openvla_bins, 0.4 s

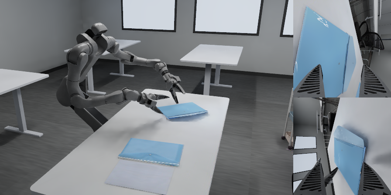R 135 57 2010, 78 24 58, -36 93 10, 119. L 270 3 2162, 44 79 -43, 32 -59 -74, 118. Camera 838, 0 -94 -34

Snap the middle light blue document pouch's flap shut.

153 142 90 128 128 128 255 128 139 132 128 128 128 255
